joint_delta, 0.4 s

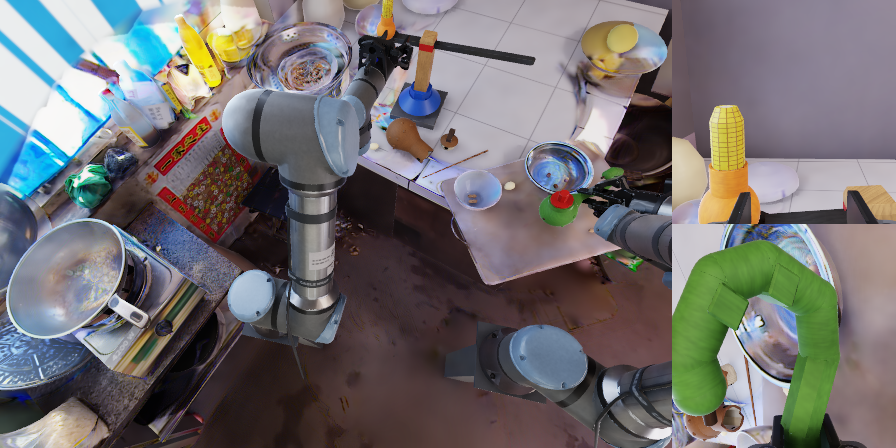R joints -117 -103 -134 -18 141 32, 431 -446 130, 49 62 -61, -56 -31 -77, 24. L joints -93 -122 -109 48 79 2, 733 92 326, 97 -24 -4, -24 -97 -3, 60. Camera -108 3 973, 38 19 -91, 21 -97 -11

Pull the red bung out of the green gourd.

R500500500500500500476 L466568440404481515499
